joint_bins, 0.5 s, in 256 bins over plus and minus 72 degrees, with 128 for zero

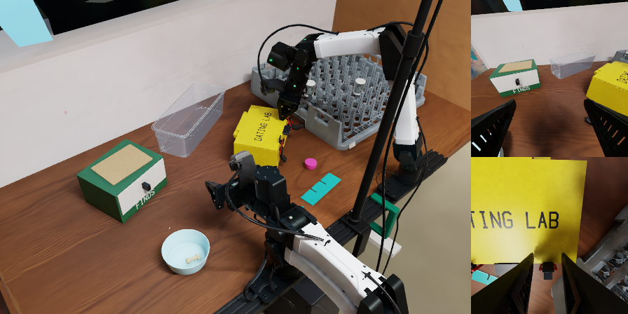R joints 20 109 89 -58 -3 -16, 386 -110 123, 19 11 -98, 57 -82 2, 37. L joints -3 1 0 -9 -1 1, 242 245 159, 99 -1 -16, -2 -100 -6, 96. Camera -356 698 881, 58 -48 -66, -63 -77 0

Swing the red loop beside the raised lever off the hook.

128 127 125 131 128 128 86 128 128 128 128 128 128 254
